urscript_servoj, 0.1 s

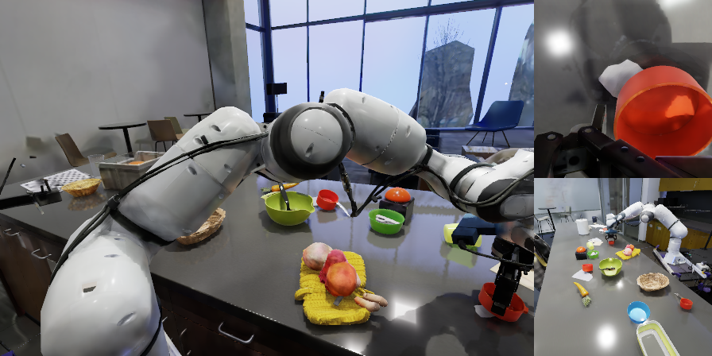R joints -15 52 -25 -71 23 119 49, 638 -399 24, 0 0 -100, 100 -3 0, 88. Camera -37 -377 504, 65 69 -33, 71 -70 -6
servoj([-0.2609, 0.9156, -0.4449, -1.2400, 0.4099, 2.0707, 0.8467])
rq_move(1)

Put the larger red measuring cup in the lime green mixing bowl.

servoj([-0.2615, 0.9076, -0.4448, -1.2456, 0.4093, 2.0673, 0.8453])
rq_move(0)
